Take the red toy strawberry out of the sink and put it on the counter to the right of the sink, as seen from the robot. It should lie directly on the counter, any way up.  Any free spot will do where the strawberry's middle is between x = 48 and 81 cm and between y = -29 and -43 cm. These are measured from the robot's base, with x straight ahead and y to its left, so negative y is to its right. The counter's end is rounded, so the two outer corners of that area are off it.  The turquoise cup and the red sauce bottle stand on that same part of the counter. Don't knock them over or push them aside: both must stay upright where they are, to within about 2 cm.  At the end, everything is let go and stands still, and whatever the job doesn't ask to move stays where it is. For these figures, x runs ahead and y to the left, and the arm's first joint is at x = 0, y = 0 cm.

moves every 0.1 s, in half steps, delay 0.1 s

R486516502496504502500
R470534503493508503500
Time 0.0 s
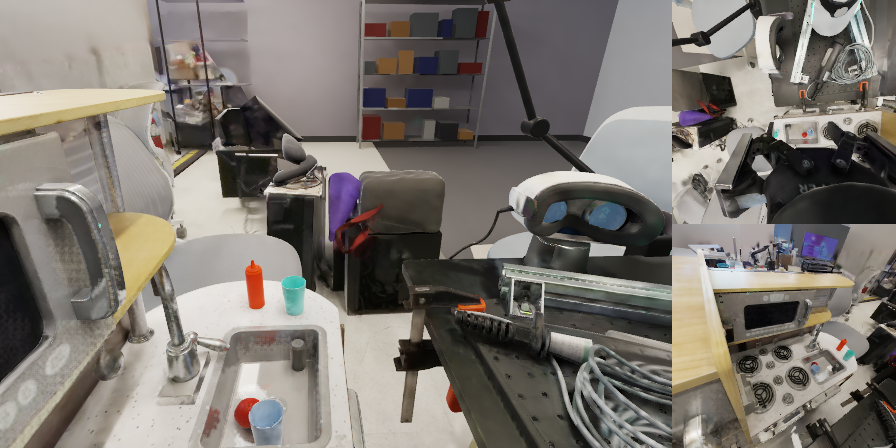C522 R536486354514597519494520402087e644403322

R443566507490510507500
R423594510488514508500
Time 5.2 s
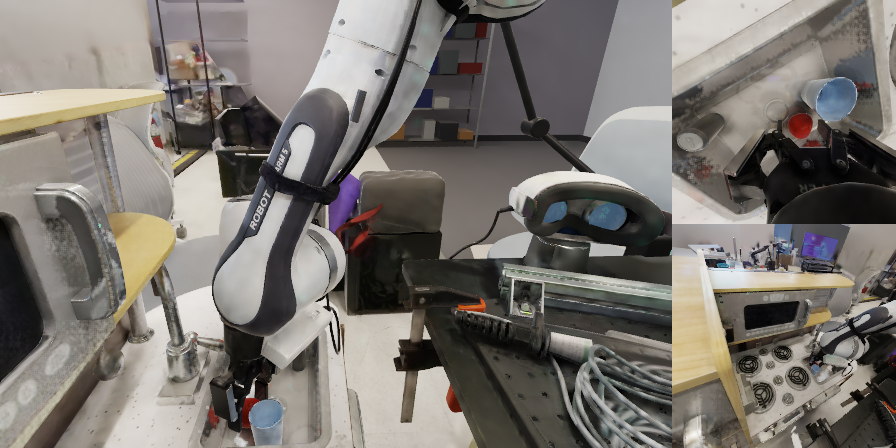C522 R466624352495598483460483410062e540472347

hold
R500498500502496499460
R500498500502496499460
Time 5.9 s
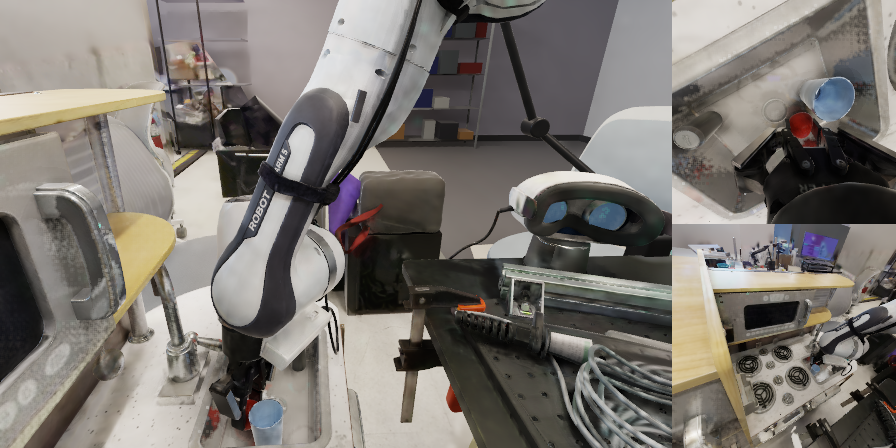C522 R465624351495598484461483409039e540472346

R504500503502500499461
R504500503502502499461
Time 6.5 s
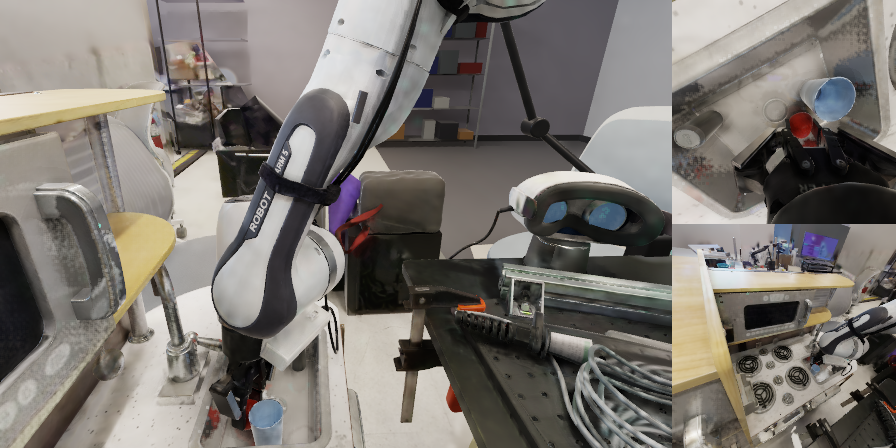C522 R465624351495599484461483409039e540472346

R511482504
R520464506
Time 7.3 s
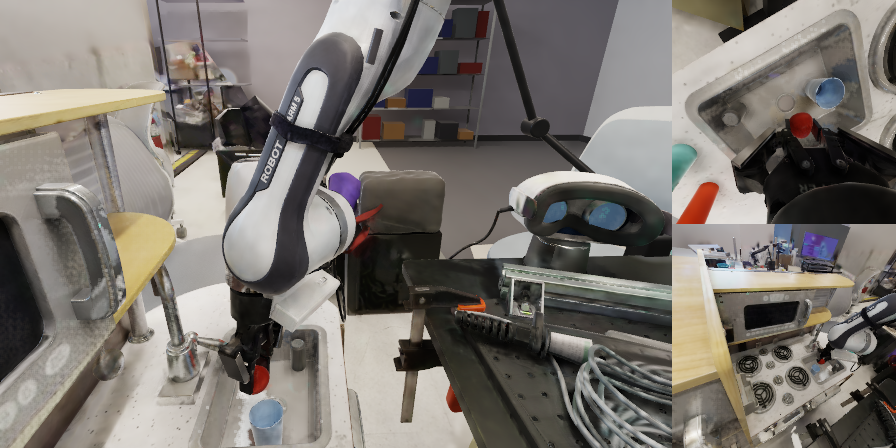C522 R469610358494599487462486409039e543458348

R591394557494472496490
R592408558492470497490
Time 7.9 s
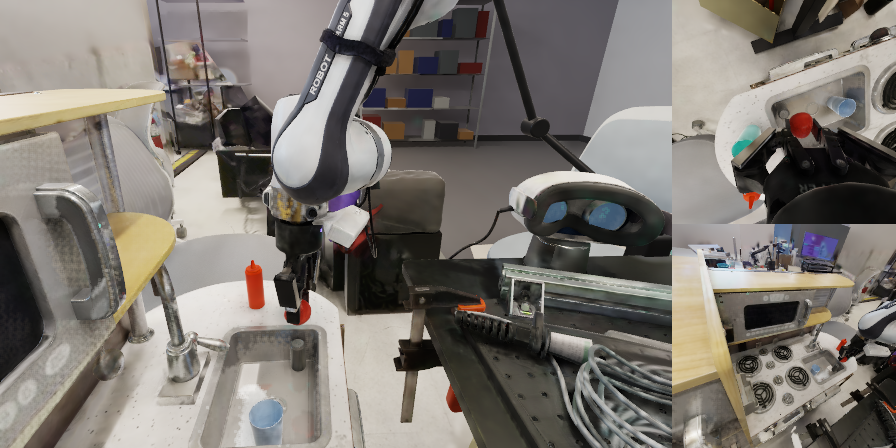C522 R487594380498599487478487403039e555441359

R540512589491470500490
R523534591492470502490
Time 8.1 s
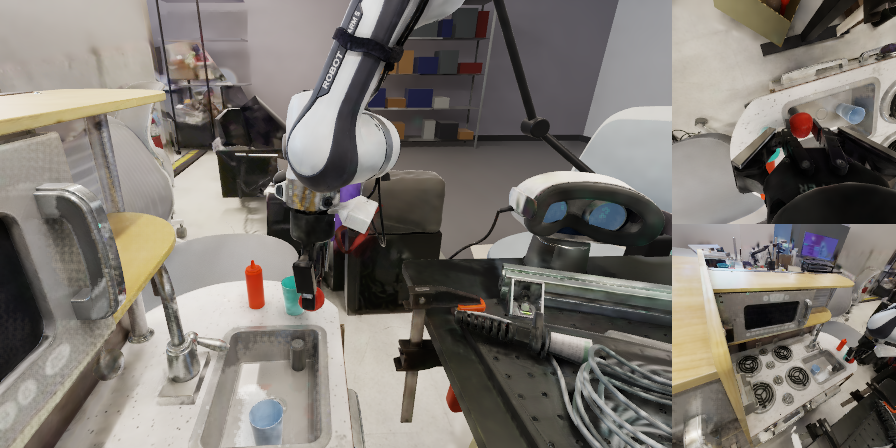C522 R491594386500599487483487402039e557441362

R498554572492474502490
R481572553492480502490
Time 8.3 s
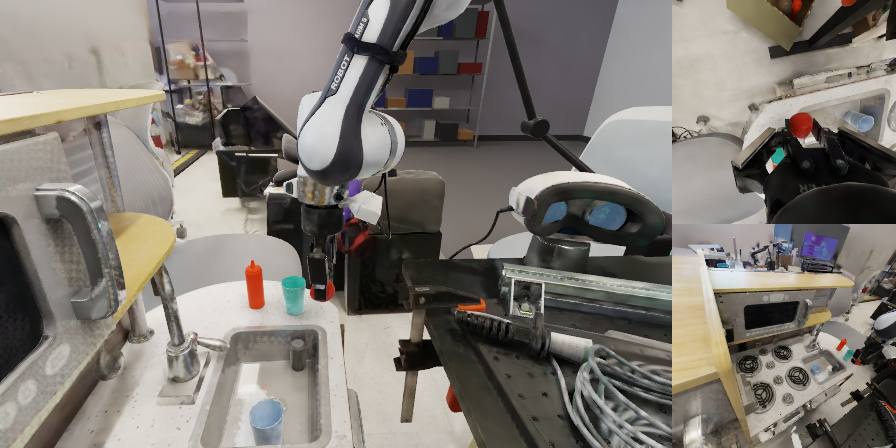C522 R495596396501599487490487401039e559443367

R471572527492486502490
R469566508493490503490
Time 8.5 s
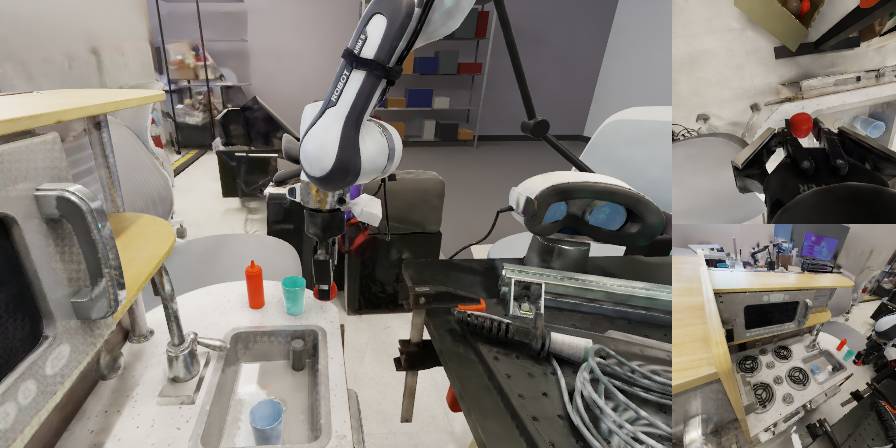C522 R495600399502599486492487401039e558447369

R474548497493492503490
R481532493493494503490
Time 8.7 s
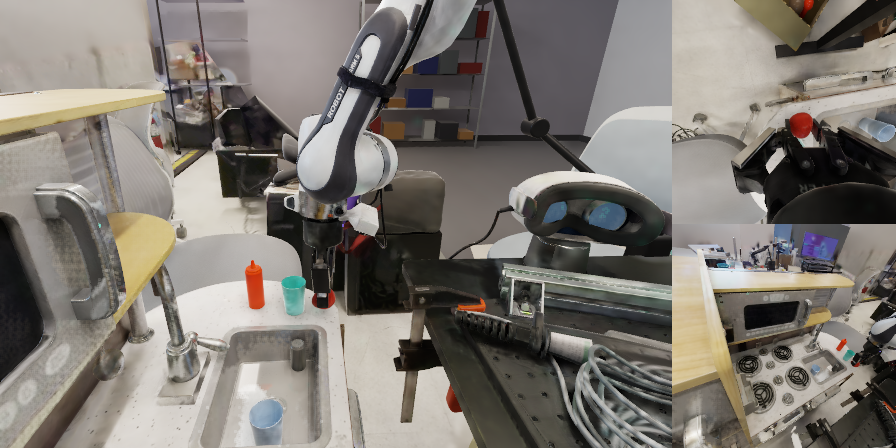C522 R494605399502599486493486401039e557452371

R483516492495494503490
R482506495495494504490
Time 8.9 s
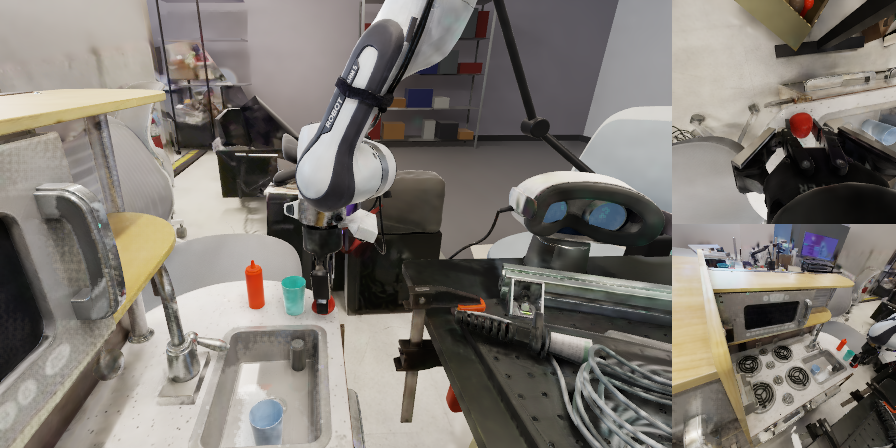C522 R494607399502599485493486401039e556453371

R482500495495494504490
R482500495495494504490
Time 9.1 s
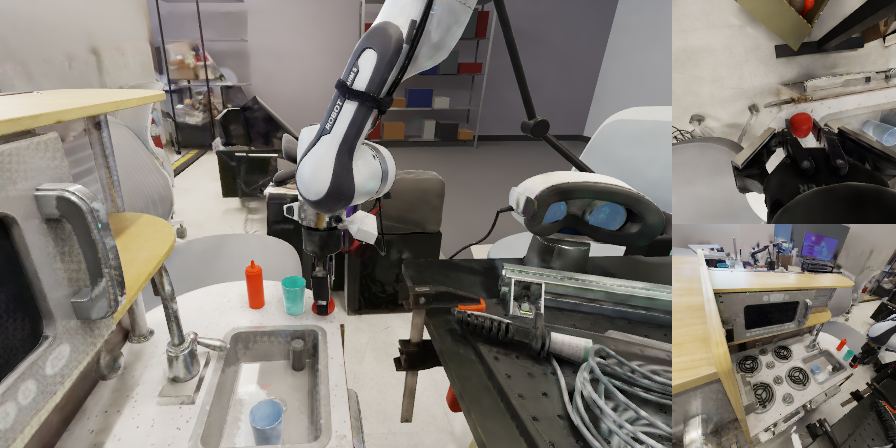C522 R493607399502599486494486401039e556454371

R484500494495496504490
R484502494495496504490
R487502495495496504490
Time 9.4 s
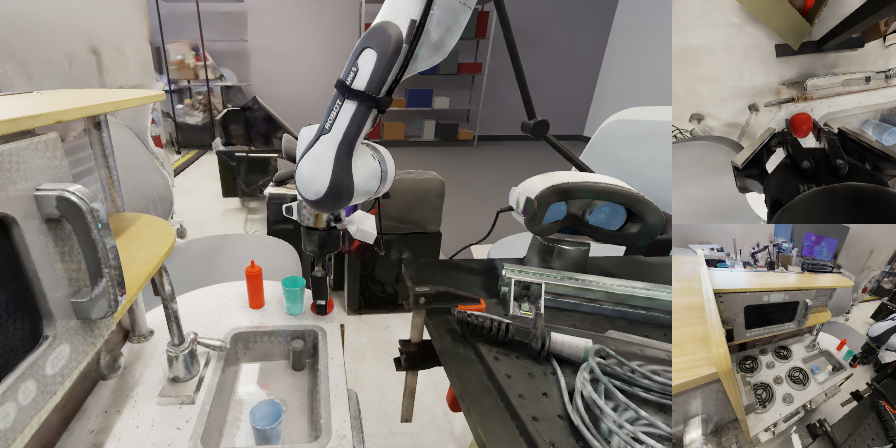C522 R493607399502599485495485401039e556454371

R493502499
hold
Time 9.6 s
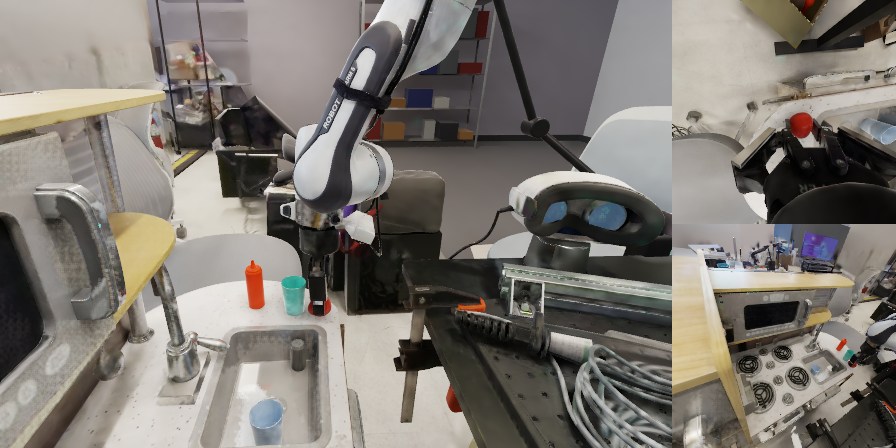C522 R491607398501599485496485401039e556454372

hold
hold
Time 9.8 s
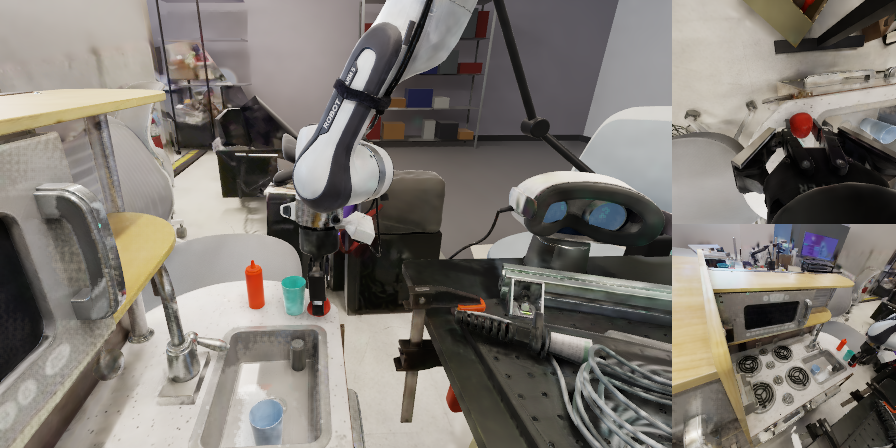C522 R491607399500599484496484401039e557455372

hold
R500500496
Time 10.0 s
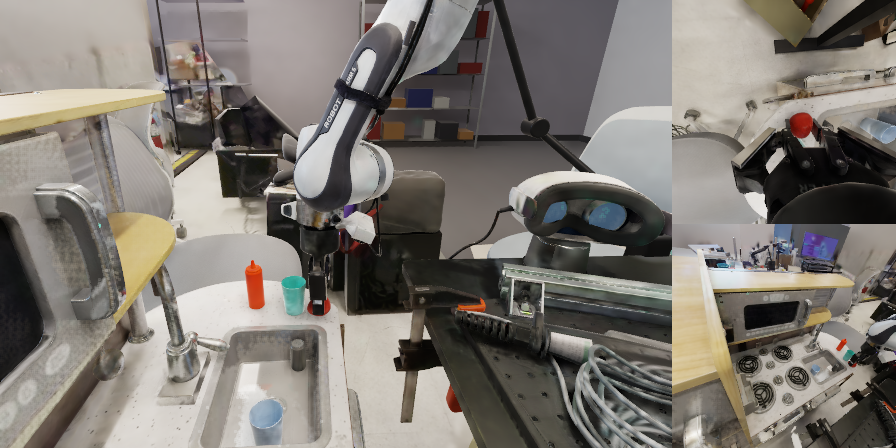C522 R492607399500599484496484401039e557455373

R500500496
hold
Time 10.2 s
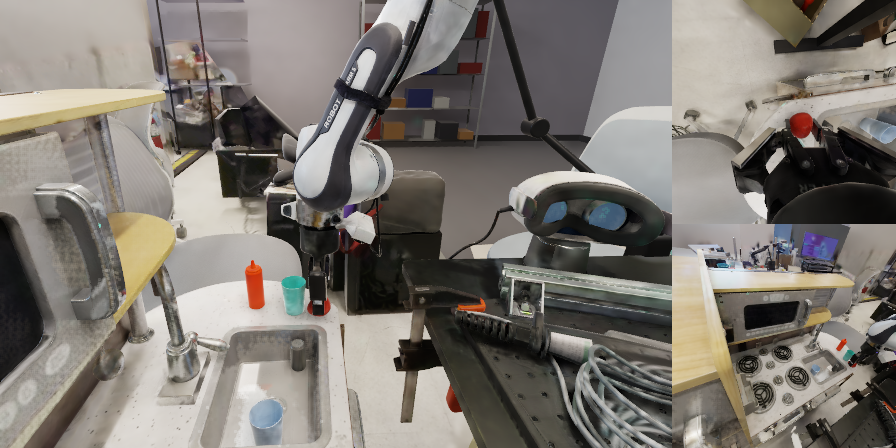C522 R491607399500599484496484401039e557455373

hold
hold
R502500499499500498524
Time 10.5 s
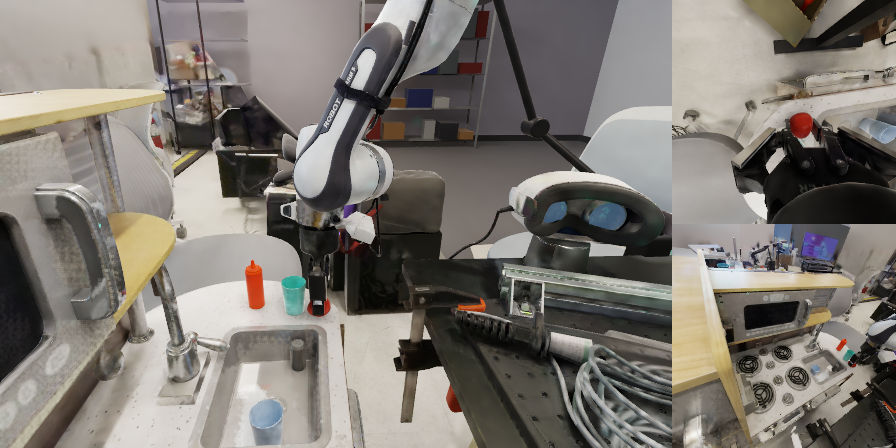C522 R492607399500599483496483401039e557455373

R502500499499500498524
R500500500500500500524
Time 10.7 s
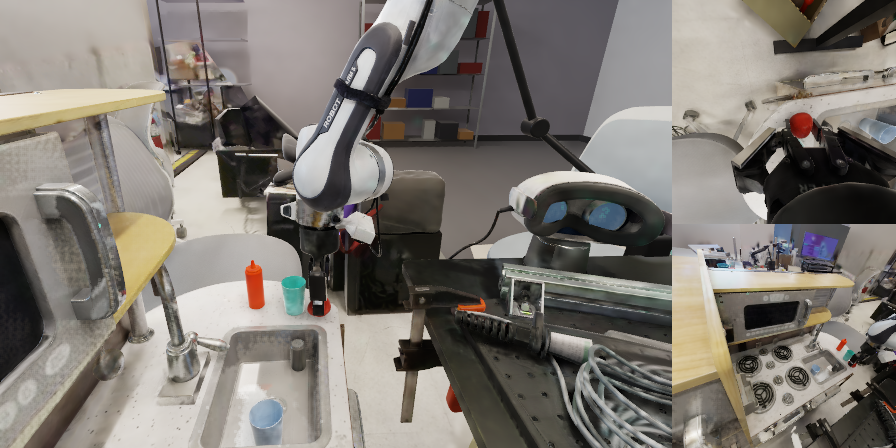C522 R492607399501599483496483401043e557455373

R498500501502502499517
R498500501502502499509
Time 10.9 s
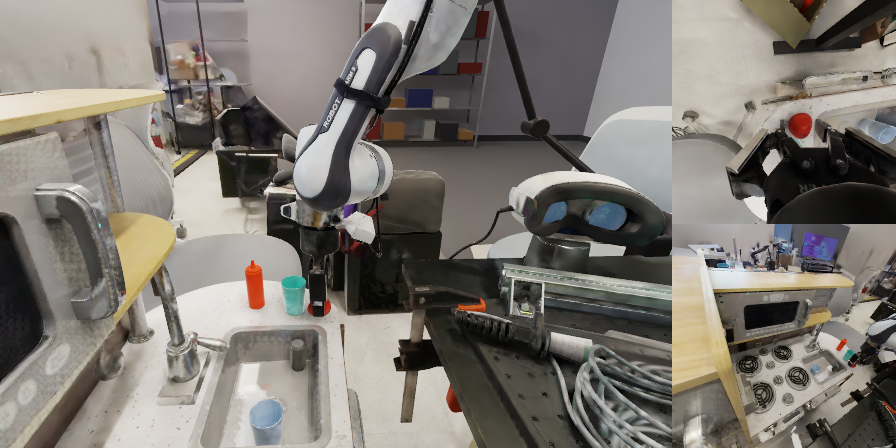C522 R492607398501599483496483402063e557455373

hold
hold
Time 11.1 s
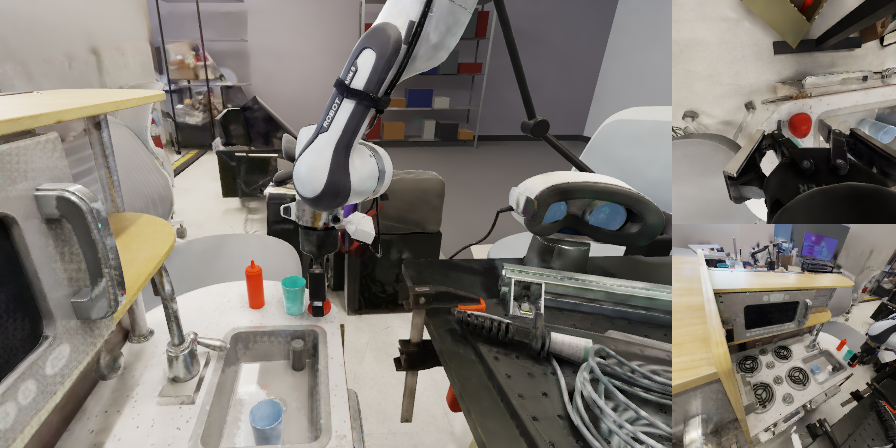C522 R492607398501599483497483402063e557455373

hold
hold
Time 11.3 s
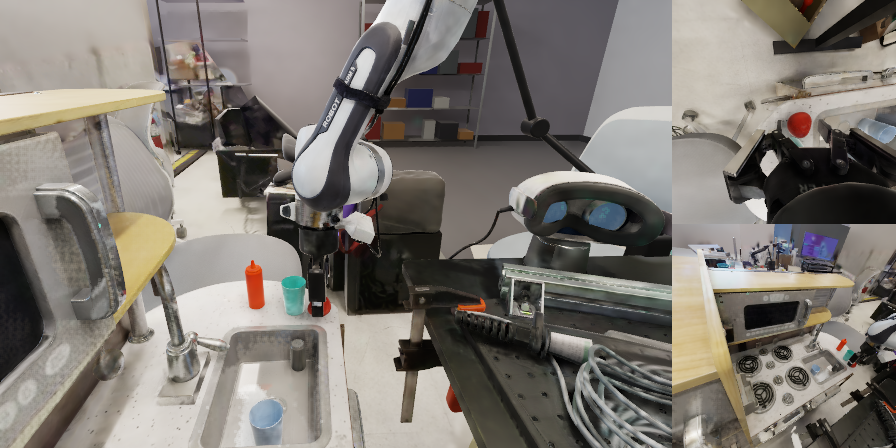C522 R491607398501599483496483401063e557455372

hold
hold
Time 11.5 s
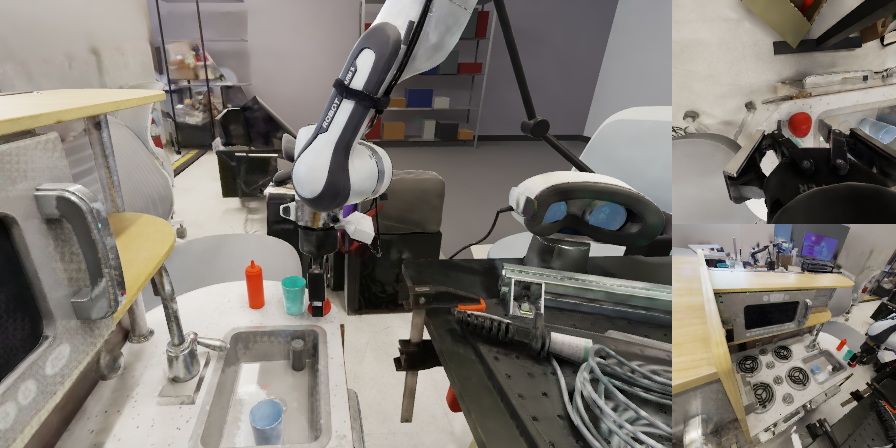C522 R492607398501599484496484401063e557455372

hold
R509478500
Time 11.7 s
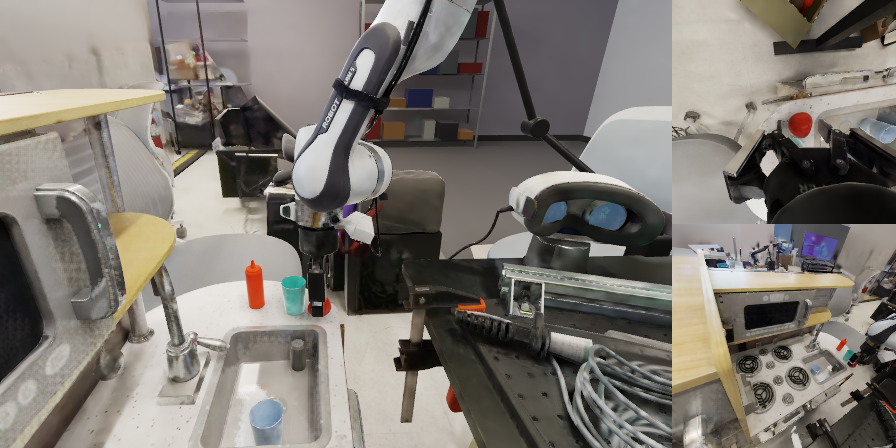C522 R492608399502599484496484401063e556455372

R517456499
R528418502
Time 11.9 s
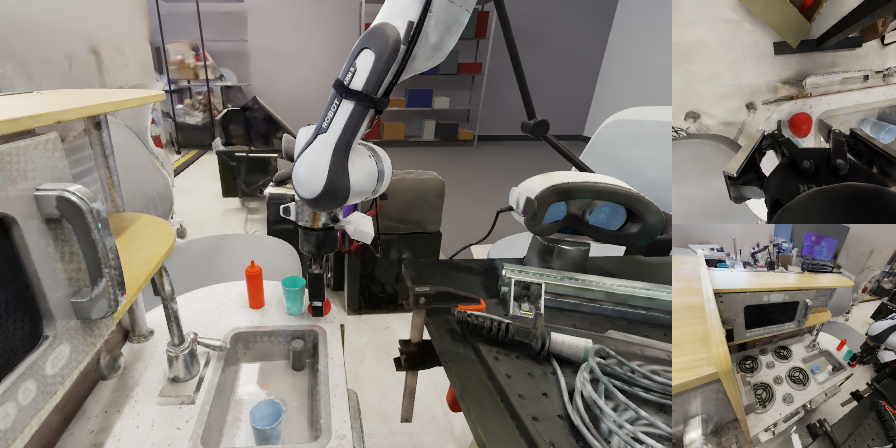C522 R492607399501599484495484401063e557455372

R538384506
R551366505
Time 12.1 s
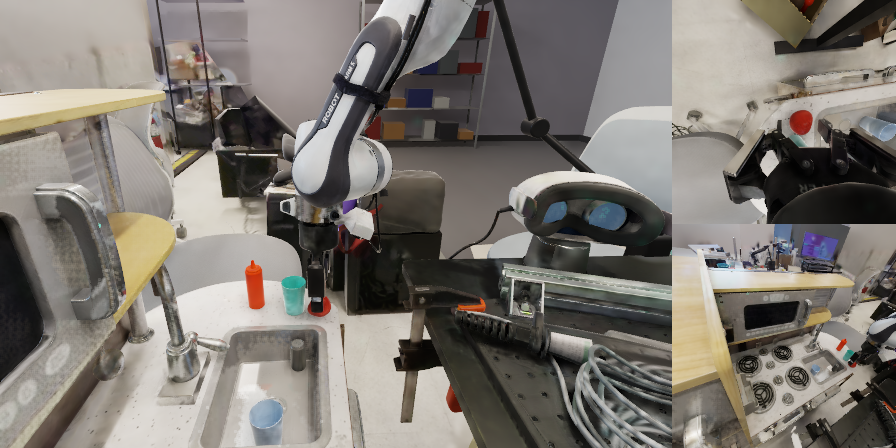C522 R491604400501599485495485401063e557452372

R561362502
R556386502
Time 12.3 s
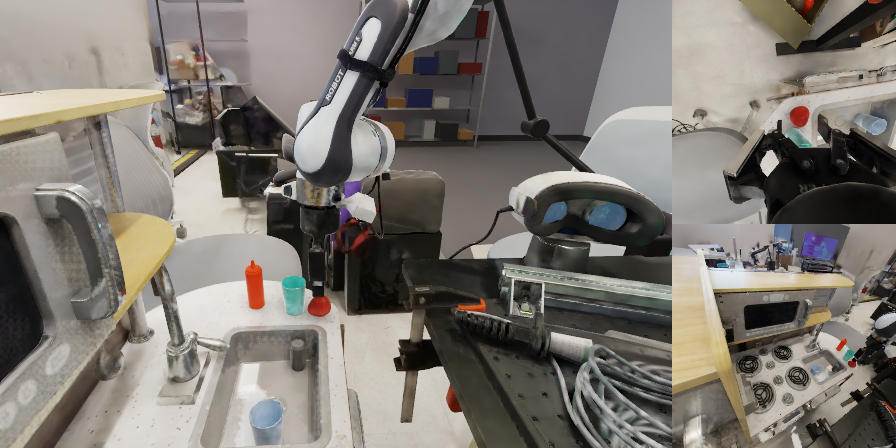C522 R493594402501599485494485401063e561444370

R547412502
R535446495496496500500
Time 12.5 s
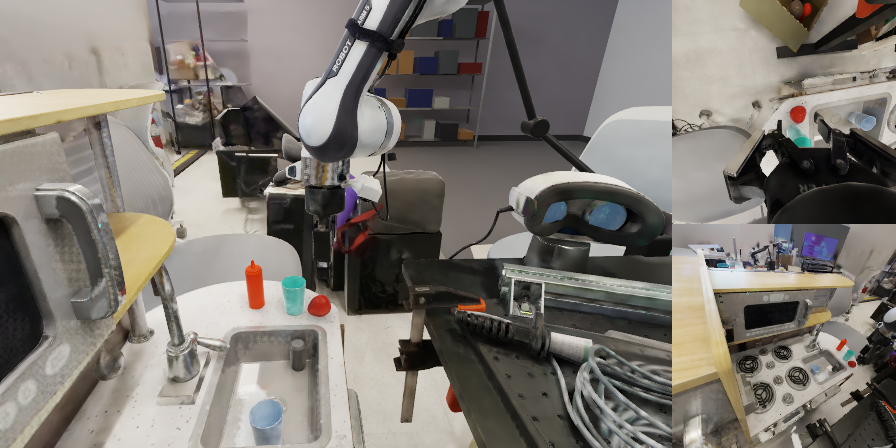C522 R495586404501599485493485401063e564439369

R528470489496494500500
R524484486496494500500
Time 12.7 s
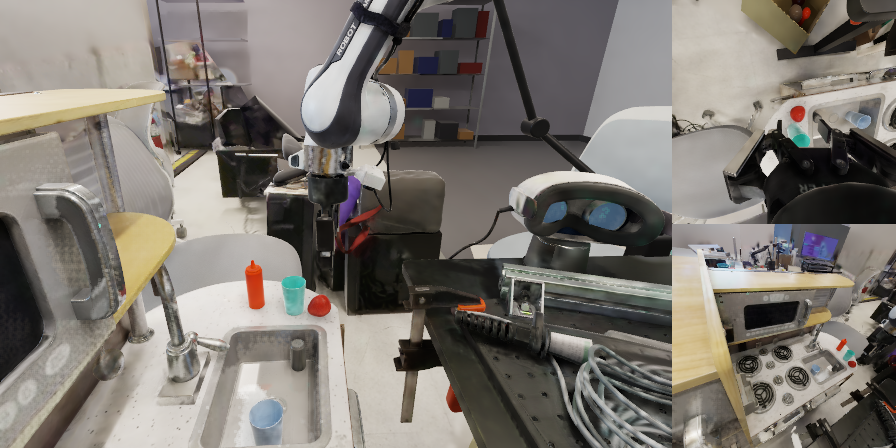C522 R496584404501599485493485401063e565437369

R522488485496494502500
R520486486496494502500
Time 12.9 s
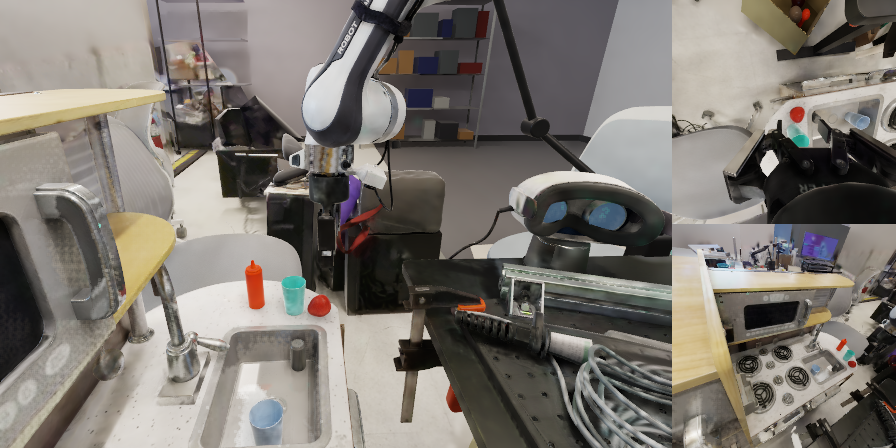C522 R496584404501599485493485401063e565437369

R517486490496494502500
R514484491
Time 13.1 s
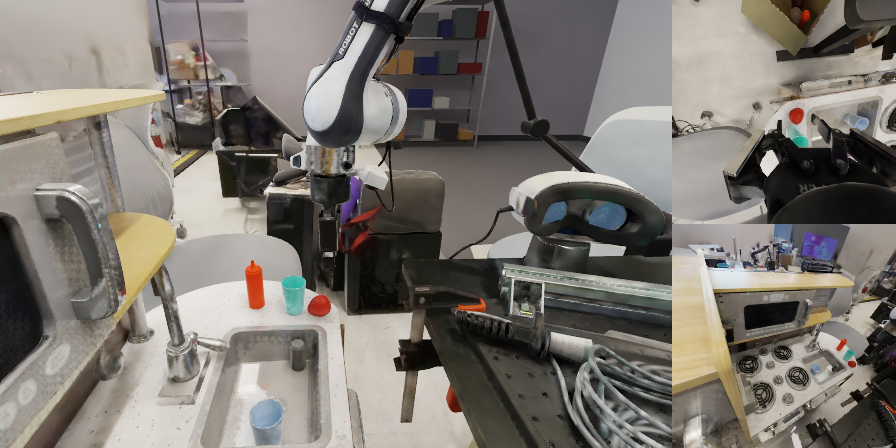C522 R497585403502599485494485401063e565436369

R510486493
R506490495
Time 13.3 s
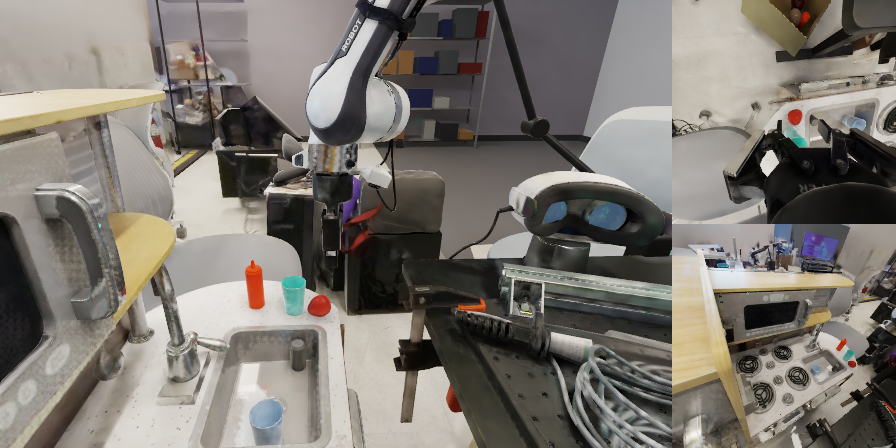C522 R499583403501599484496484401063e567435369

R503496496
hold
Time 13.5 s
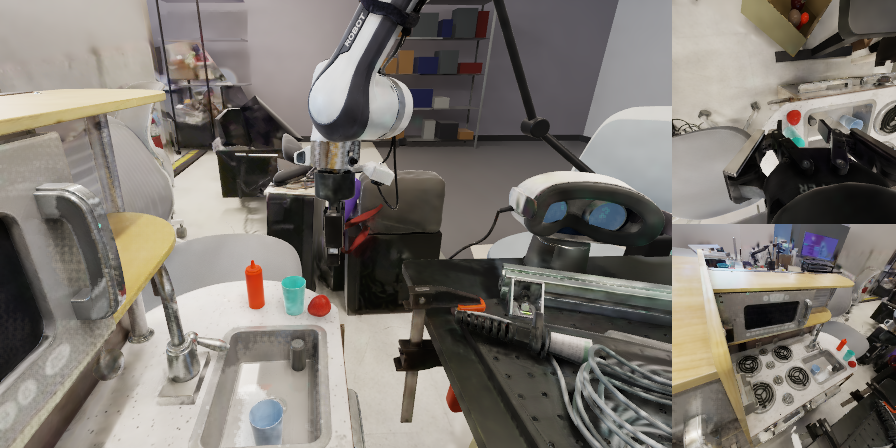C522 R499582402501599484496484401063e567434369

R497504499
R496504502
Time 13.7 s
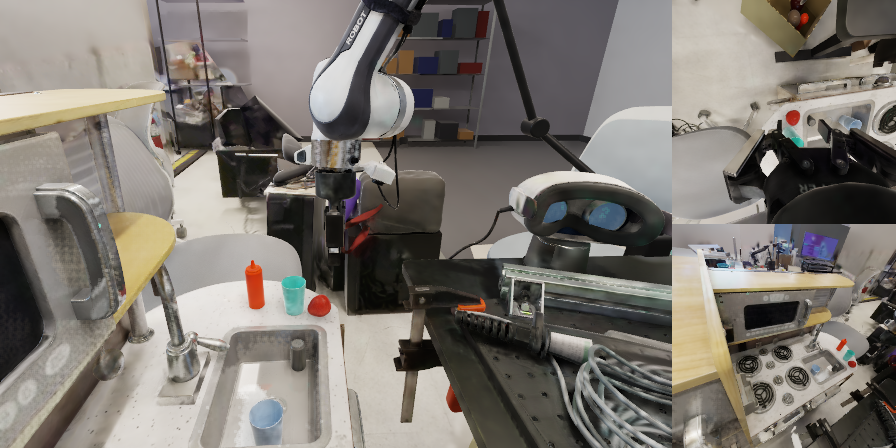C522 R499582402501599483496483401063e567434369

R496504502
R497504504
R497504504
R497504504
R497504504
R497504504
R497504504
R497504504
R497504504
R497504504
R497504504
R497504504
R497504504
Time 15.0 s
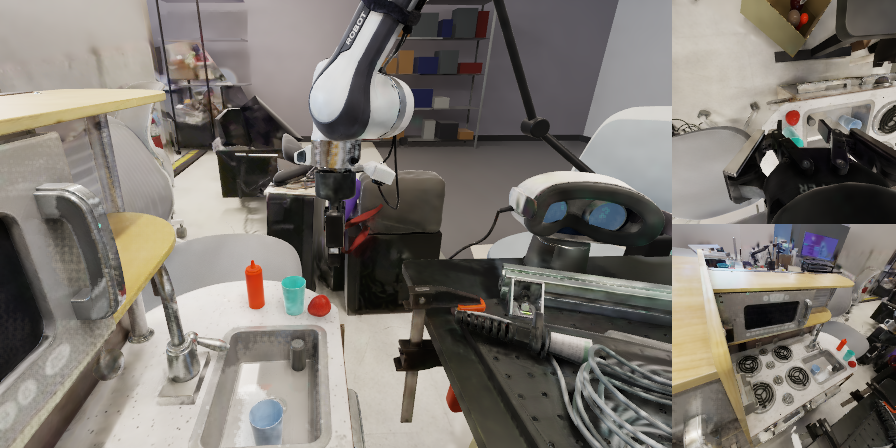C522 R499582402501599483496483401063e567434369

R497502504
hold
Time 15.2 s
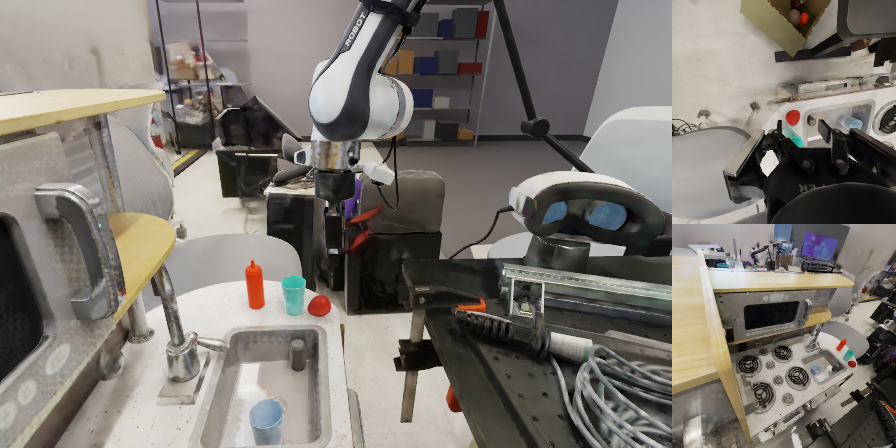C522 R499583402501599483496483401063e567434369

hold
hold
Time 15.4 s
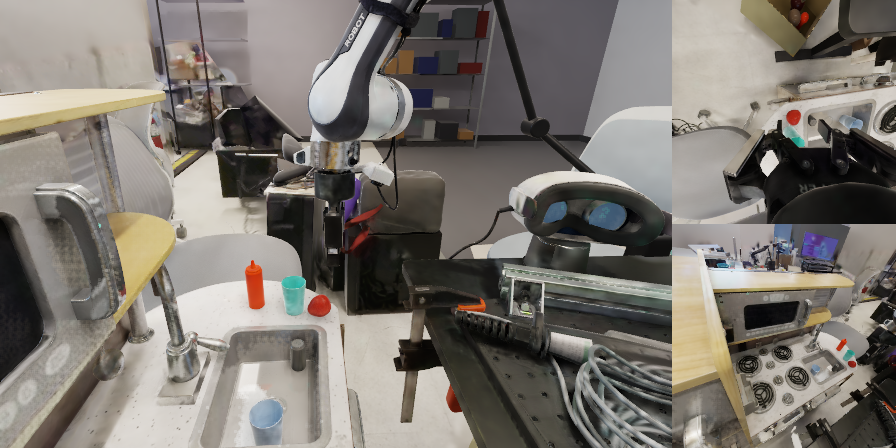C522 R499583403501599483496483401063e567434369

done
